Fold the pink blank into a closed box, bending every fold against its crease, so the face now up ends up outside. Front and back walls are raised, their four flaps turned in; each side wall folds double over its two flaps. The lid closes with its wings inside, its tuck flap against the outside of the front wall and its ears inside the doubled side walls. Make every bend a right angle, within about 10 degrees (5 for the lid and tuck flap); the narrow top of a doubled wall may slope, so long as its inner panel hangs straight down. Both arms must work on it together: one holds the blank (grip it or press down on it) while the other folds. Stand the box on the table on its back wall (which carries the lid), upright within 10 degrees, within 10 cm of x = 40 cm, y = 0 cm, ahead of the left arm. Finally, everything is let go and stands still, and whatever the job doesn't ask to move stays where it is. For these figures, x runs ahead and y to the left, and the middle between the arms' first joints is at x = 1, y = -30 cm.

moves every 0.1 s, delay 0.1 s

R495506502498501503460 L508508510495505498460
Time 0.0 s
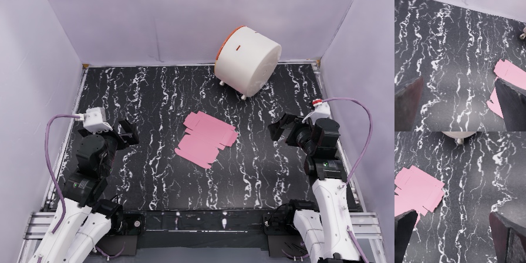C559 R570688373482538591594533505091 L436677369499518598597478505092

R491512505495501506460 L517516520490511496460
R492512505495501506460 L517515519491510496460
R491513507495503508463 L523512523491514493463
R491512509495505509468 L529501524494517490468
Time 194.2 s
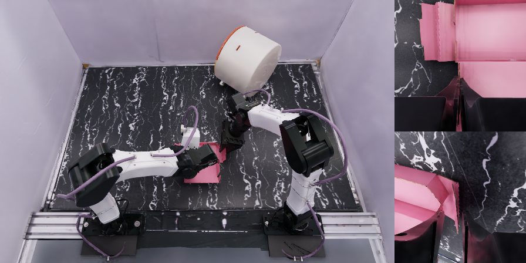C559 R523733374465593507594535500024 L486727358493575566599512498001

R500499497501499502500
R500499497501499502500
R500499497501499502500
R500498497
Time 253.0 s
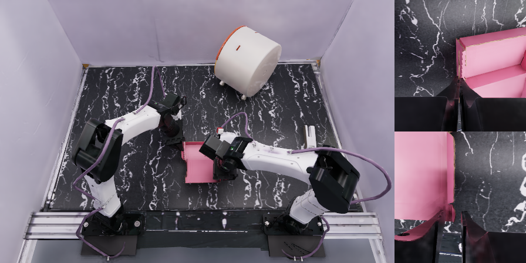C559 R519724343494595532600506502021 L483729373528595514596472501001

R498498501500498493495
R497495502501498493495
R498493502501498495495
R500493502501499497495
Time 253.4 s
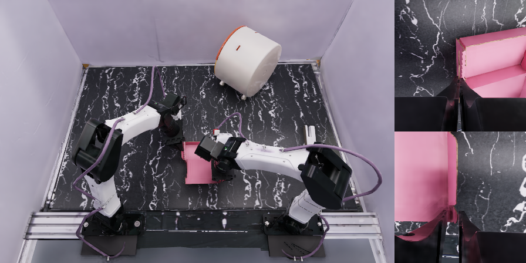C559 R518726343499595531600500504013 L483729373528595514596472501001

R501493501500500498495
R501493501500500499495
R500493502500500500495
R499494502501500500495
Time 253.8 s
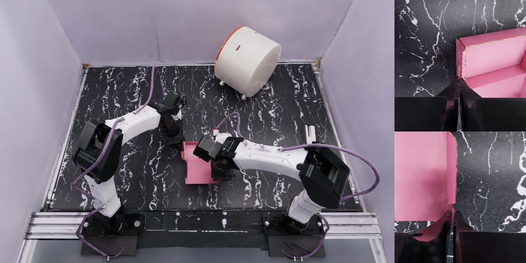C559 R518725343501595531600498504002 L483729373528595514596472501001

R499496502
R500498501
hold
hold
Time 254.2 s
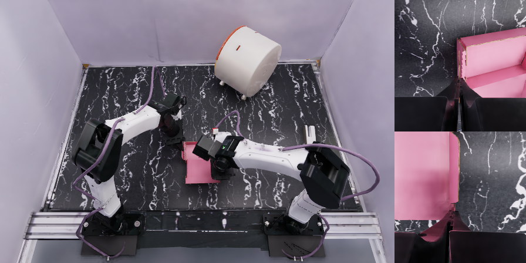C559 R518724343501595532600497504000 L483729373528595514596472501001

R500499500500500500508
R500500500500500500517
R500500500500500500517
R499500500500500501513
hold
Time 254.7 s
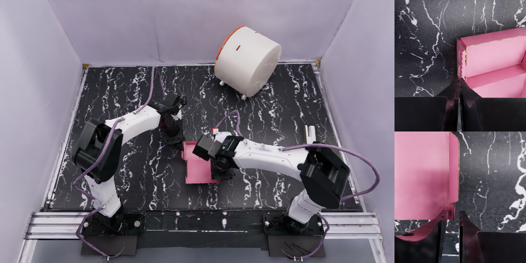C559 R518724343501595532600497504016 L483729373528595514596472501001

hold
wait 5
R499495501500500501511
R500491501500500500511
R500485502500499500508
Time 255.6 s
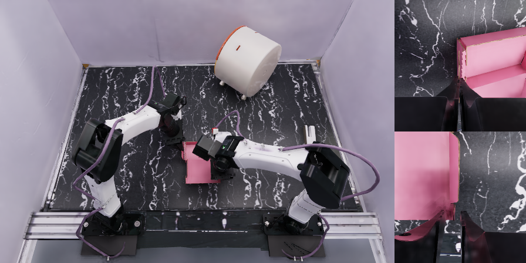C559 R518724343501595532600497504026 L483729373528595514596472501001

R500479503
R501476503
R504476502
R506481507506500501500
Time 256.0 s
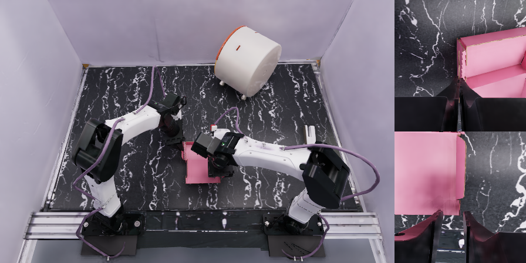C559 R516719344500594533600498505027 L483729373528595514596472501001

R507486512514501503500
R507490518520502504500
R507495521524503504500
R504499523526503505500
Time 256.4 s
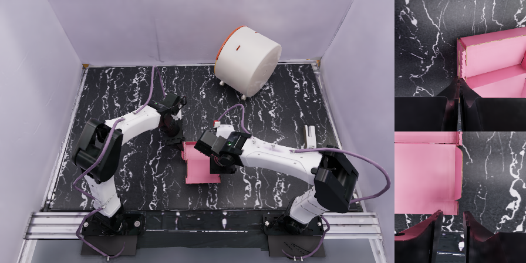C559 R518715348497589545600502503027 L483729373528595514596472501001

R500500524528503506500
R499500526529504507500
R497499528530505508500
R496498529531505509500
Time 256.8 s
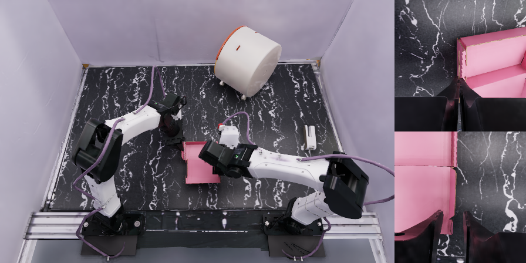C559 R519718351495578562600504503027 L483729373528595514596472501001

R496498528531505509500
R495499522524504508500
R494499515517503506500
R493500510511502504500
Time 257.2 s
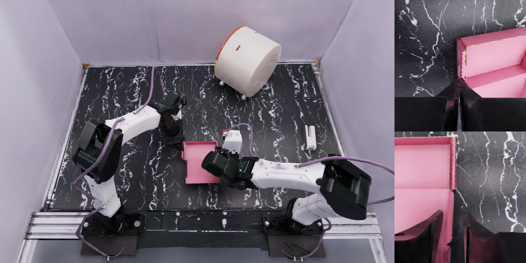C559 R519721357493562578600509501027 L483729373528595514596472501001

R495505505507501502500
R500509503504501499500
R502513501503501498500
R503514500502501498500
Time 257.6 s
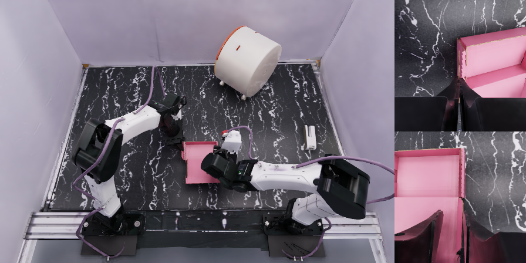C559 R517720358491557582599514501027 L483729373528595514596472501001

R503514499502500498500
R503515499502500497500
R502515499502500496500
R502512499502501496500
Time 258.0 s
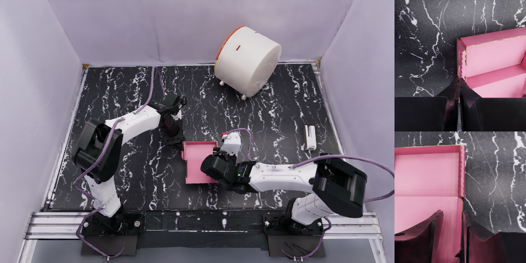C559 R517723358491557582599513502027 L483729373528595514596472501001

R503510500502501496500
R504506501502501497500
R505505501502501498500
R504505501
